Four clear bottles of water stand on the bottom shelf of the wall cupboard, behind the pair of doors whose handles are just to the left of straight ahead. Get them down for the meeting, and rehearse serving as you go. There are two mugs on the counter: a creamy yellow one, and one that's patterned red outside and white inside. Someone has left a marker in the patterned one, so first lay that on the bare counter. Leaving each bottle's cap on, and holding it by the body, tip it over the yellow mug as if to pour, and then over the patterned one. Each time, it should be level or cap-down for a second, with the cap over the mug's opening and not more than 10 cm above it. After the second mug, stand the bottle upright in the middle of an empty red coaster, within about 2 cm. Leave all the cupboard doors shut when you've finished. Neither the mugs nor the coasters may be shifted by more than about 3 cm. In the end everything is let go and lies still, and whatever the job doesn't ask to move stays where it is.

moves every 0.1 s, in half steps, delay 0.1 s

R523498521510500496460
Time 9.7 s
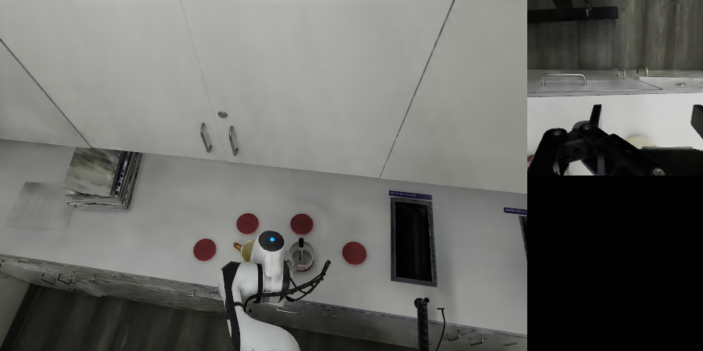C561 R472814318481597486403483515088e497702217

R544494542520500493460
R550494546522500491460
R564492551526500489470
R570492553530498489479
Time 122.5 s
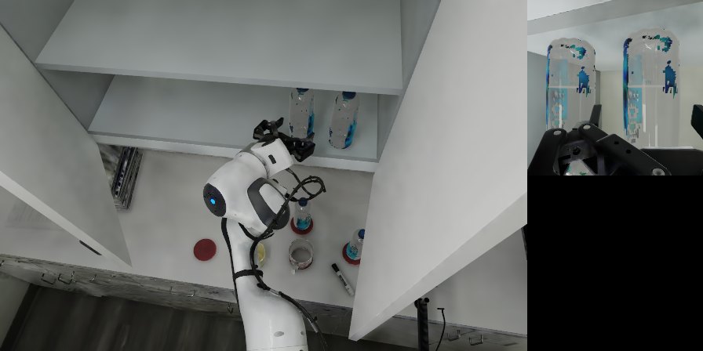C561 R510692396552536578417500555088e496705234

R513482563504496498500
R510482552504496498500
R508482548506496498500
R506484544506496498500
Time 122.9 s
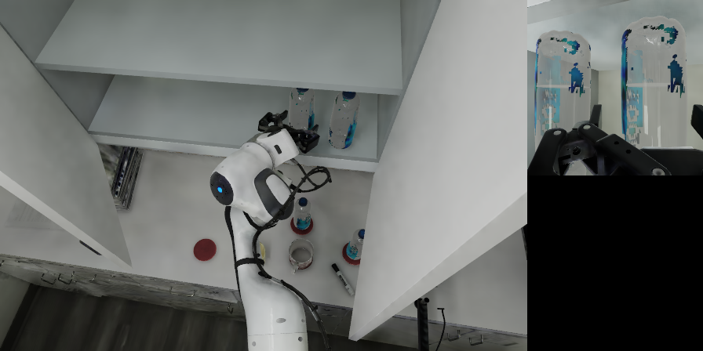C561 R513691401551537578417500555088e496707240

R506486544506496496500
R508486544504496496500
R508488544504496496500
R504486538504496498500
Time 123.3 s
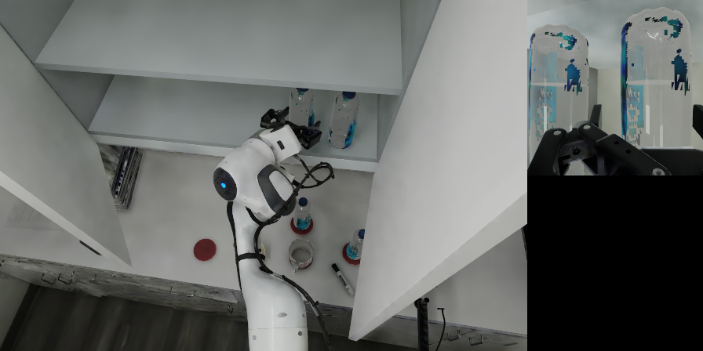C561 R514691404551537578416500555088e495708242

R502486534506496498500
R497486528506498498500
R497488526506498496500
R497488524504498496500
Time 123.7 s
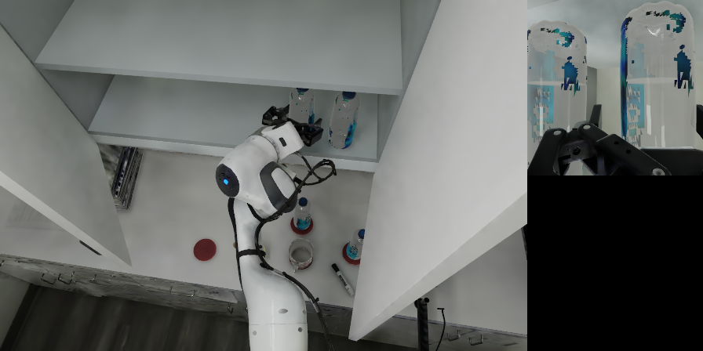C561 R515691405551537578416500555088e495709244

R497490522504498496500
R497490520
R497494514
R494496508
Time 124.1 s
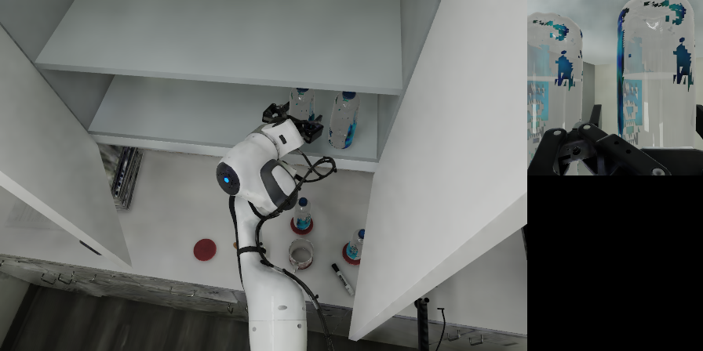C561 R515690408551535579416500554088e495710246

R494498502
R496500498
R498500496
R502502496
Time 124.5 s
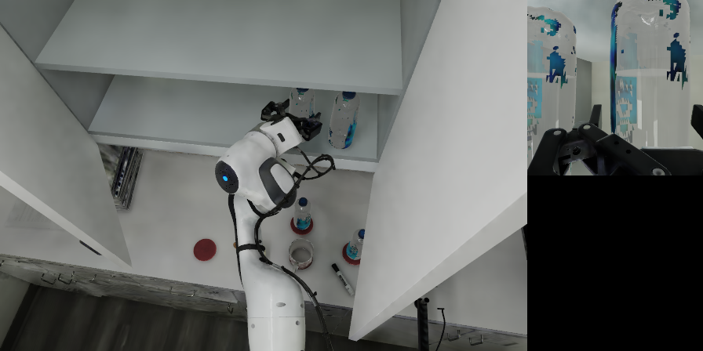C561 R514689409551534579416500554088e495711248

R502502496
R502502496
R502502496
R502502496
R502502496
R500502496
R500502496500500502460
R500502496500500502460
R500502496500500500460
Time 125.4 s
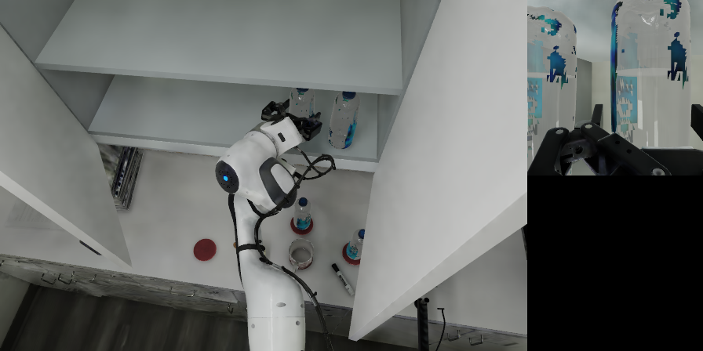C561 R515689409551534579416500554081e495711248

R502502496500500500460
R502502496500500500460
R502502496500500500460
R500502496500500500460
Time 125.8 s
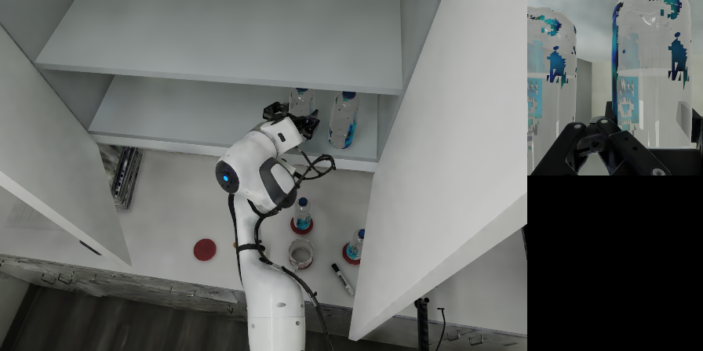C561 R515689409551534579416500554065e495711248

R500502496500500500460
R500502496
hold
hold
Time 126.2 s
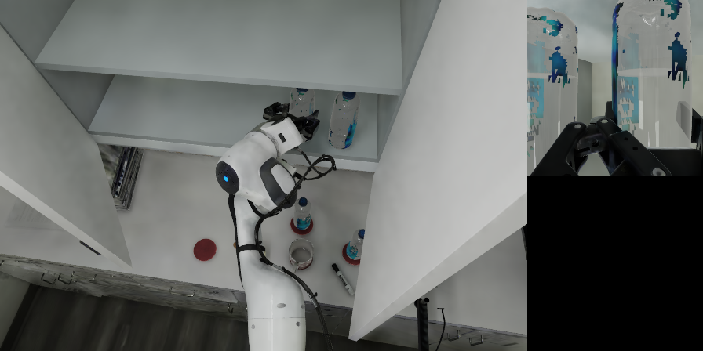C561 R515689408551534579416500554065e495710247

hold
R497486484
R495470468
R487470441
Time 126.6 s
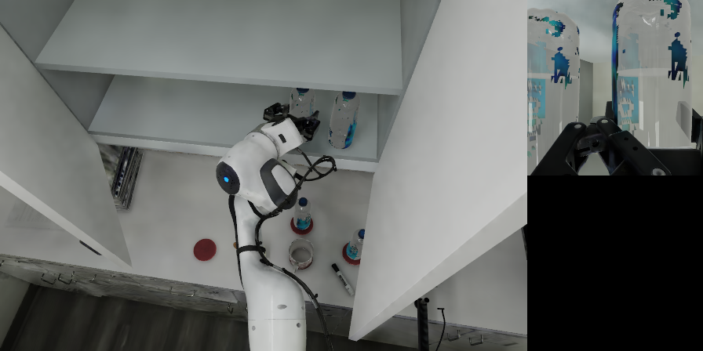C561 R515689408550535579416500554065e495710246

R480472417
R478478403
R475488393496502498490
R475494389494502496490
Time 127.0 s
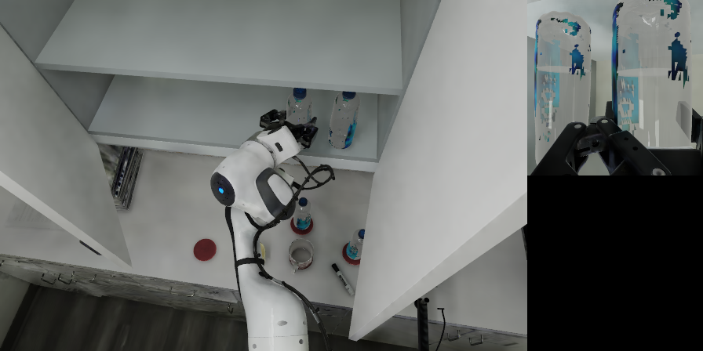C561 R512687399550535579415501553065e496706237

R475498389492502492490
R482496415494502494490
R483514423492504490490
R483532431487504485490
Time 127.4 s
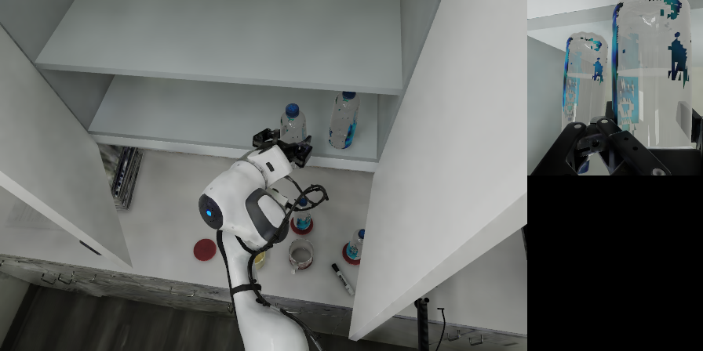C561 R508688385551538577415506553065e498703225

R481546429481504479490
R486530449487504485490
R486534455485504481490
R490540458483504477490
